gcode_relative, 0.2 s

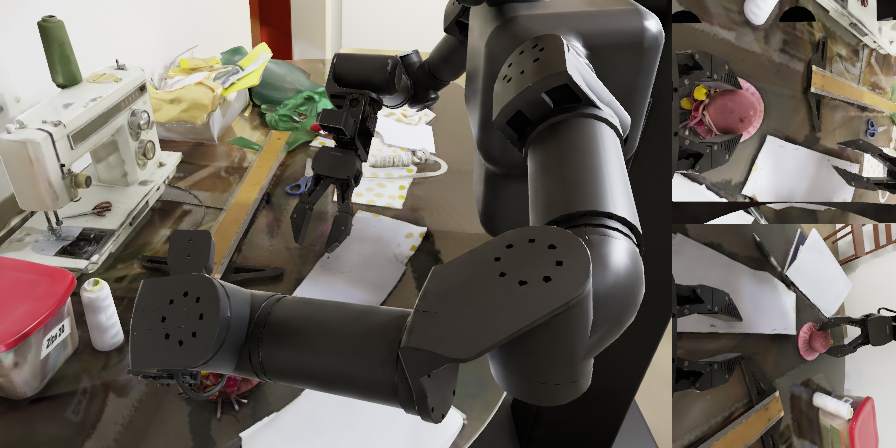R 307 37 53, 23 67 -71, 94 -33 0, 50. L 402 288 40, 3 -59 -81, -100 -6 0, 64. Camera 209 822 612, 6 -83 -55, -100 -8 1

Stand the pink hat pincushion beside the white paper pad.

T1 G91 G1 X-2.2 Y3.2 Z-3.9 A0.0 B0.0 C0.0 S49.6
T2 G91 G1 X-0.8 Y-1.4 Z0.2 A0.0 B0.0 C-0.2 S23.2
